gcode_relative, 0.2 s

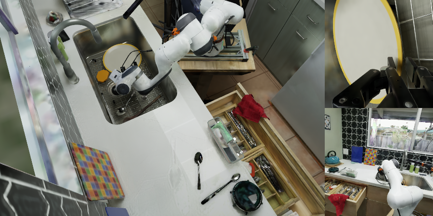R 199 -589 58, -75 -12 -65, 64 13 -76, 24. Camera 1115 -334 1382, -45 0 -89, -1 100 0

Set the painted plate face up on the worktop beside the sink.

G91 G1 X-5.4 Y-1.2 Z-1.4 A0.0 B-0.4 C0.0 S24.4
